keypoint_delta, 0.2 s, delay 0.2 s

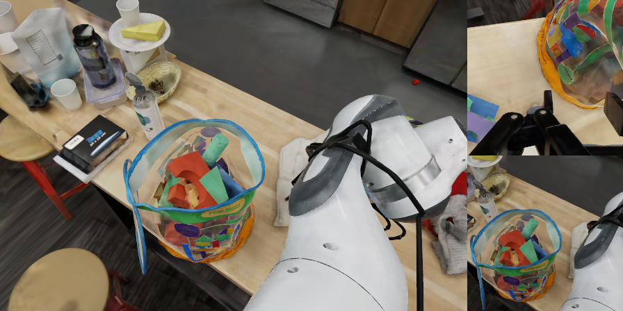R 138 638 285, -57 82 4, -55 -42 72, 53. Camera 882, 0 83 55, 100 0 0

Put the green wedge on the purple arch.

R448469525512509514479486474
